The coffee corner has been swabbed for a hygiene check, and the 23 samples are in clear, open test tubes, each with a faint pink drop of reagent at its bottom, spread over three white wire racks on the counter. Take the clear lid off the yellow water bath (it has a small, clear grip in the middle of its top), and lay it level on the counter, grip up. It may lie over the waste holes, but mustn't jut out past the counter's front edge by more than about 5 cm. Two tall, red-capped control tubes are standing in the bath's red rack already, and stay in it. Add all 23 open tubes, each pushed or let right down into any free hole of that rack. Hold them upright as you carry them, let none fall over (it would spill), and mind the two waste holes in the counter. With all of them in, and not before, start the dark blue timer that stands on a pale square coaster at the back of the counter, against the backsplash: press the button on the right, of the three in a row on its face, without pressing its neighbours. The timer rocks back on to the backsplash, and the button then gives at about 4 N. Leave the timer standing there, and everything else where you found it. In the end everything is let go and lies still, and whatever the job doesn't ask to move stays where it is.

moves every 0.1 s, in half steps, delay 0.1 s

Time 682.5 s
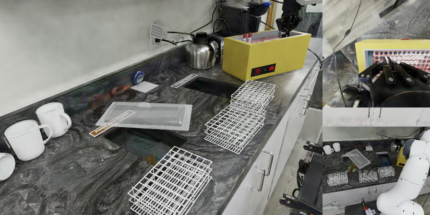C530 R639568519500600500407500462011e631472403

R500498496
hold
hold
hold
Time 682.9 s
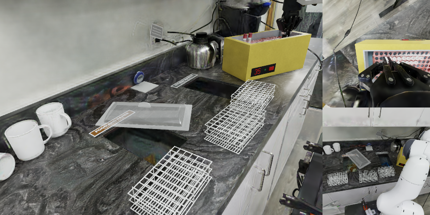C530 R639568519500600500407500463011e631471402

R500498500498500498520
R500498500498500498520
R500498500498500498520
R500498500498500498511
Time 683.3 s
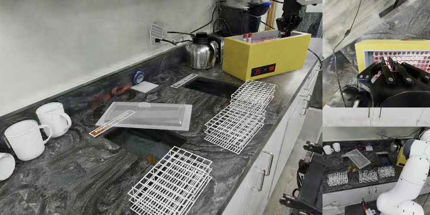C530 R639568519500600500407500462024e631471402

hold
hold
hold
hold
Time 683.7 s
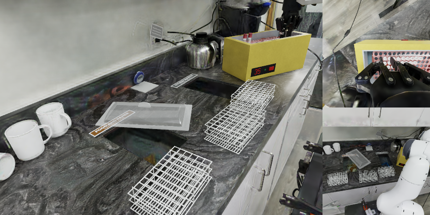C530 R638568518500600500407500462032e631471402

R502498504
R502498504
R502500504
R502502504
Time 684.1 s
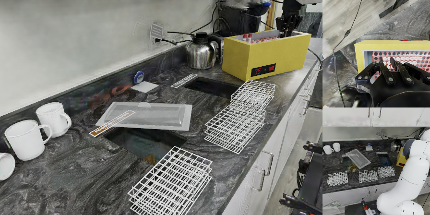C530 R638568518500600499408500462032e631471402

R502480504504502502500
R502456504508502503500
R484424501517502507500
R464396495525502510500
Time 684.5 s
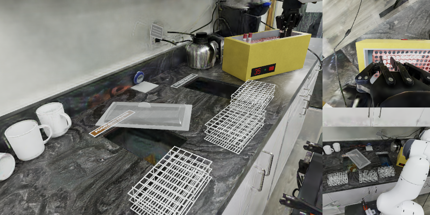C530 R638565519500600501408500462032e631471401

R439402488529502512500
R418422480531502514500
R420452474527502514500
R430474471525502512500
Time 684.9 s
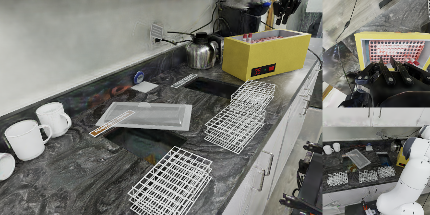C530 R630550521495599514408501461032e632465394

R446486474519504511500
R456490477517504509500
R466492478513504507500
R473492482513502507500
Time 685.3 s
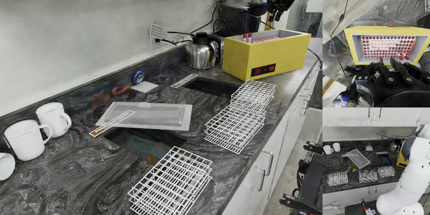C530 R622547520492597522408501462032e632461387

R479494484510502505500
R483496483508502505500
R485496485508502505500
R487498485508502503500
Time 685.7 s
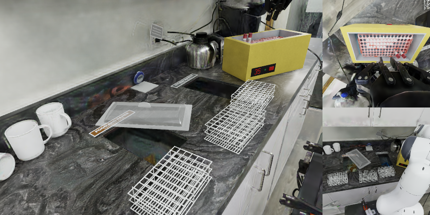C530 R619546519490596525408501462032e633460385

R489500487506502504500
R493500486504504504500
R495502486504504504500
R497502488504502504500
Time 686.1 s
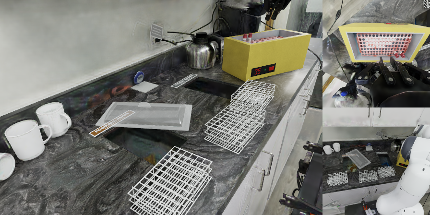C530 R618545519490596526408500462032e633460384

R497502488
R497502488
R497500490
R498500494
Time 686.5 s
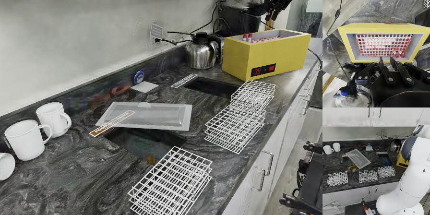C530 R617546518489595528407500462032e634459383

hold
hold
hold
R500500504
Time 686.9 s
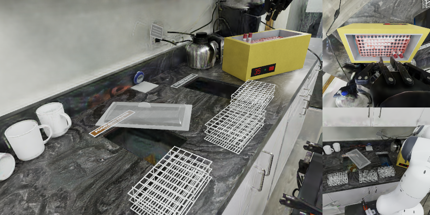C530 R617545517488595528407500462032e634458382

R500500504
R500500504
R500500504
R500500504
R500500504
R500500504
R500500504
R500500504
R500500504
R500500504
R500500504
R500500504
R500500504
R479504490500500500508
R458508473500498500508
R417512442502494500506
R385516414502492500500
R363518386504490500500
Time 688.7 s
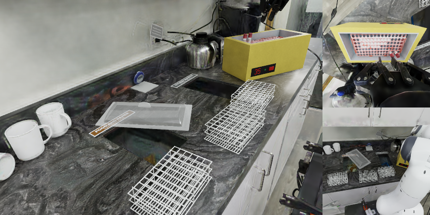C530 R610546515487595528408499461040e633458381

R354516368504488502500
R355518360504488502500
R359520358504488502500
R360532366508484503500
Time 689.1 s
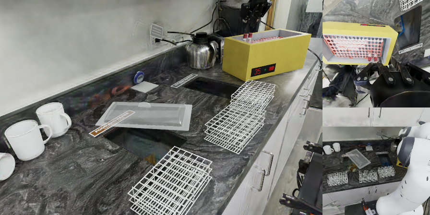C530 R586550501486595528410499456040e632456374

R360542374510482505500
R361558386512480505500
R364568394513478507500
R362576404513478507500
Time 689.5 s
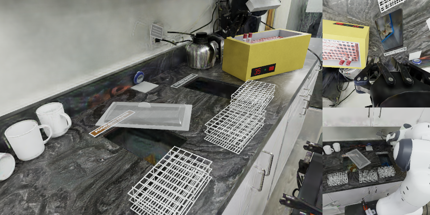C530 R561556485480593531414499449040e630455370

R361582412513478507500
R356586418513478507500
R352588425515476507500
R345588443517476511500
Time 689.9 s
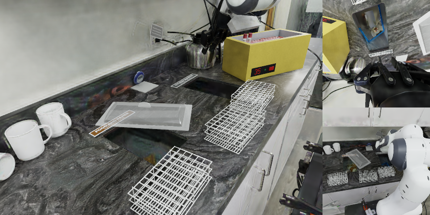C530 R538566472472590534421498439040e623457372

R341586462519474513500
R339580496526478520500
R335574526530482526500
R349564549530484528500
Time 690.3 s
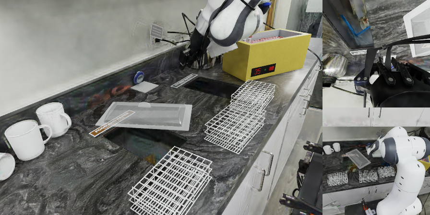C530 R515578465460583539428498430040e610464378

R362558560530486526500
R386544563526486522500
R404532559524488520500
R423520550521488516500
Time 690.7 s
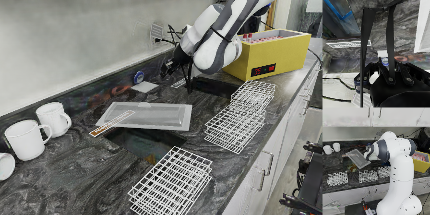C530 R497586471447572546432497427040e596478388

R437512541519490513500
R450508530515490509500
R457504521514490505500
R467502514512490503500
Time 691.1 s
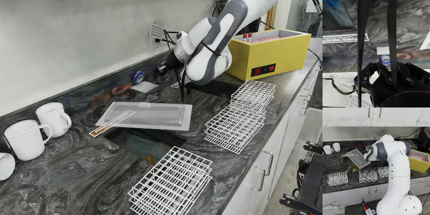C530 R489589477442565549433497425040e591487394

R473500510512490503500
R478500506510492501500
R482500503510492501500
R486498501508492499500
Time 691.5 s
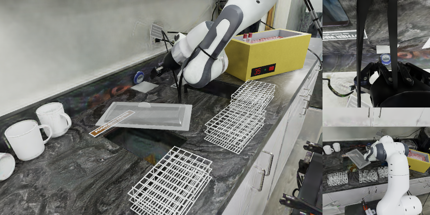C530 R486590479440562550434497425040e590490395

R488498499508492499500
R490496497508492497500
R492496497508492497500
R494496496508492497500
